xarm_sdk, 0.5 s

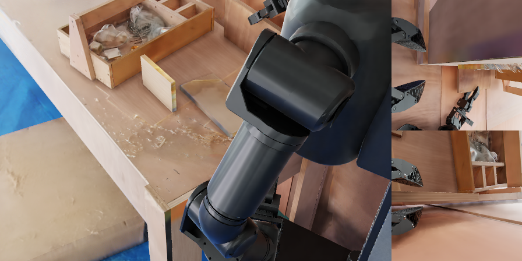R 425 -543 141, 63 -26 -73, -38 -93 0, 38. L 136 -120 10, 31 -95 -1, 0 -1 100, 55. Camera -168 754 1037, 38 -60 -70, -84 -54 0
right.set_servo_cartesian([425.4, -542.8, 140.9, 179.8, -42.7, -22.1])
right.set_gripper_position(346)
left.set_servo_cartesian([136.2, -120.1, 10.2, 90.5, 0.1, 18.2])
left.set_gripper_position(507)

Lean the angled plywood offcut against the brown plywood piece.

right.set_servo_cartesian([427.4, -543.6, 209.6, 180.2, -42.9, -22.2])
right.set_gripper_position(348)
left.set_servo_cartesian([136.4, -120.3, 10.4, 90.5, 0.1, 18.2])
left.set_gripper_position(513)
